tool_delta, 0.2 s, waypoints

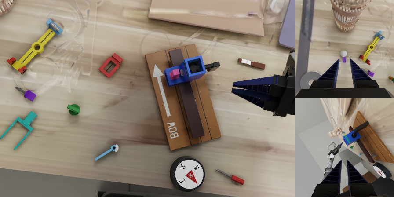R 267 690 141, -94 26 23, 12 87 -48, 18. L -286 786 214, 7 90 43, 100 -7 -3, 37. Camera 847, 12 98 16, 99 -12 0

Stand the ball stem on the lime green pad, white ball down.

R500500500500500500499 L500495501501501499501
